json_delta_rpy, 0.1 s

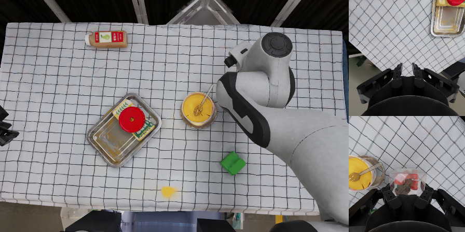R 618 -270 81, 2 -2 -100, 63 -77 3, 77. L 395 465 172, 0 0 -100, -64 -77 0, 30. Camera 347 -50 911, 17 1 -99, 7 -100 0

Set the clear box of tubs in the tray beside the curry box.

{"right": {"position": {"x": -0.4, "y": 0.6, "z": 17.2}, "grip": 0.44}}
